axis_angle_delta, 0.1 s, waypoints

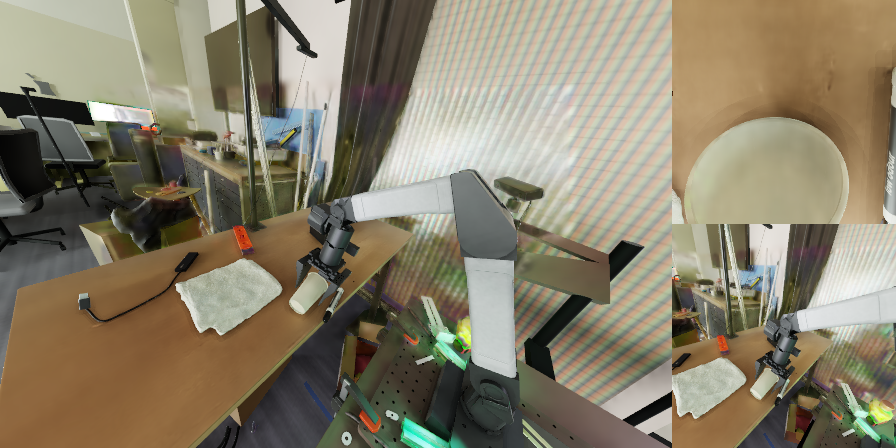R 399 93 58, 15 21 -97, -96 -21 -20, 74. Camera 139 353 438, 56 -71 -43, -75 -65 12

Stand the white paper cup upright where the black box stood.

position: 0.7 0.4 -1.4; rotation: -0.49 0.81 0.32 1.4; gripper: 7.4
